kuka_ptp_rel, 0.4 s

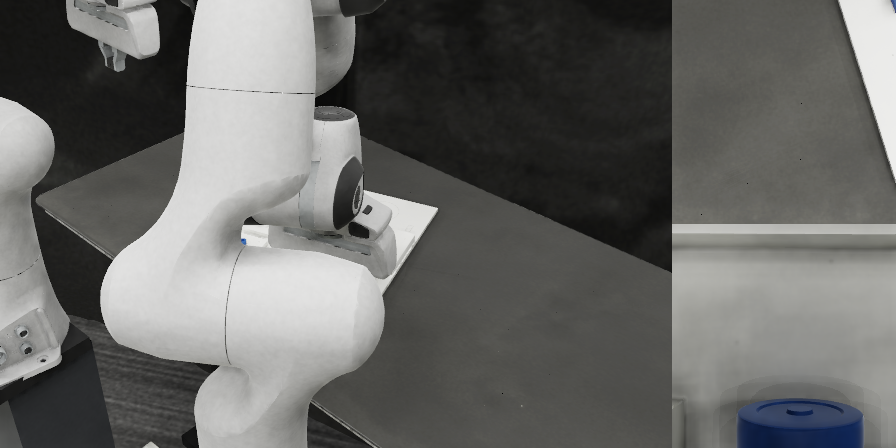R joints 32 24 -1 -145 1 169 59, 381 -15 35, 0 0 -100, 29 -96 0, 32. L joints 11 -30 13 -155 10 124 63, 325 400 290, -5 1 -100, -2 -100 -1, 0. Camera -382 -705 840, 62 55 -57, 66 -75 0

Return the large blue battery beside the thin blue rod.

R: PTP_REL {A1 0.43, A2 0.02, A3 -0.35, A4 0.06, A5 0.48, A6 0.04, A7 -0.38}
R: GRIP(0.0)
